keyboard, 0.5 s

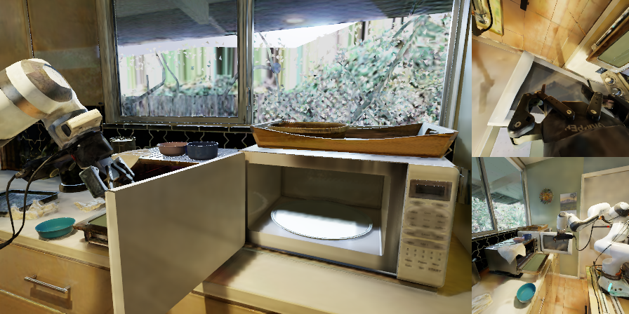R -234 213 600, 54 84 -5, 3 4 100, 88. Camera 434, 0 18 98, 100 1 0

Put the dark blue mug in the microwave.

> d17 r34 w53 i1 q19 l2 x43
